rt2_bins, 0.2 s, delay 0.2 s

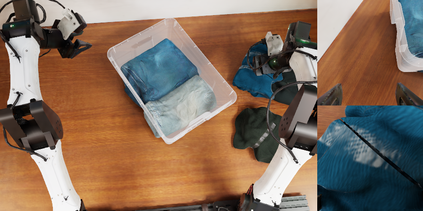R 476 -398 63, 35 6 -94, 10 -99 -3, 79. L 564 221 176, 39 -65 -65, -88 -46 -7, 56. Camera 39 20 903, 35 -3 -94, -8 -100 0

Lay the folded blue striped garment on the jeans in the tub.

0 128 127 128 128 128 128 147 128 128 128 128 128 128 107
